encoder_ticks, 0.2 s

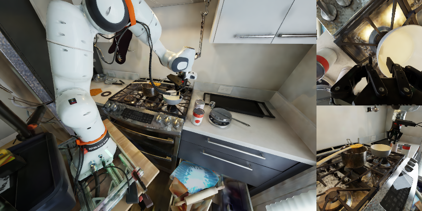R joints -6 20 -6 -112 12 133 1, 607 -97 150, 2 10 -100, 34 94 10, 40. Camera -13 -456 570, 58 56 -59, 68 -73 -2
1985,2271,1984,768,2183,3559,2054,40

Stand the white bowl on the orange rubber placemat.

1982,2312,1997,752,2206,3626,2039,40
